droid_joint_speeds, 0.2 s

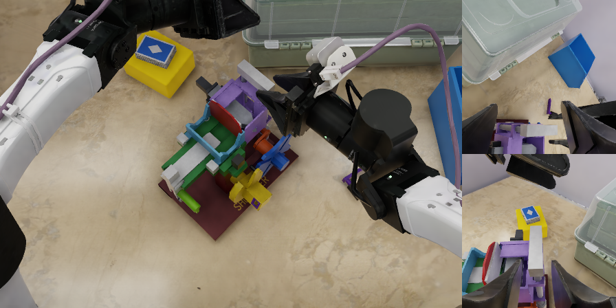R joints 27 84 39 44 -17 1, 368 -51 211, 70 71 -5, 71 -70 -4, 35. L joints -23 108 95 -8 33 -28, 454 3 267, 50 -79 -34, -52 -59 62, 76. Camera 1 1 849, 38 1 -93, 0 -100 -1

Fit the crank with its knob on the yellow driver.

[-0.36, -0.90, 0.00, -1.71, -0.47, 0.45, 0.61, -0.66, -0.01, 0.04, 0.29, -0.68, 0.44, 0.16]
